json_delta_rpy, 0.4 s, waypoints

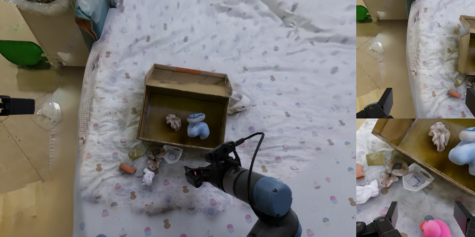R 393 -35 111, 47 52 -72, 57 -80 -20, 72. L 377 349 460, 50 -1 -86, 0 -100 1, 88. Camera 118 9 921, 47 2 -88, 5 -100 0

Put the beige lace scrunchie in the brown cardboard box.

{"right": {"position": {"x": 30.6, "y": 77.7, "z": -36.0}, "rotation": {"roll": -8.8, "pitch": 13.4, "yaw": -26.2}}}
